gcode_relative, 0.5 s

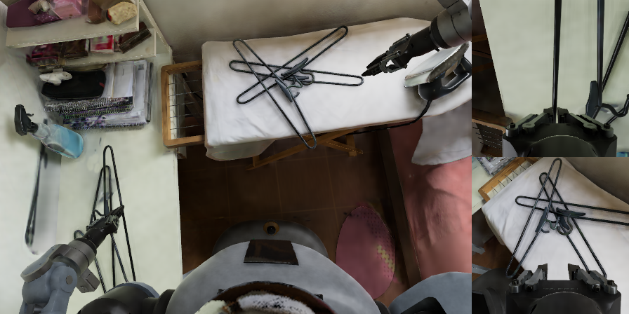R 540 -248 168, 4 53 -85, 81 -52 -28, 31. L 188 454 4, 62 -7 -78, -19 95 -24, 8. Camera 143 0 869, 23 11 -97, 3 -99 -11

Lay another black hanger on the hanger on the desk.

T1 G91 G1 X0.0 Y0.0 Z0.0 A0.0 B0.0 C0.0 S31.4
T2 G91 G1 X-43.9 Y63.8 Z-1.3 A12.0 B8.8 C-0.5 S0.0
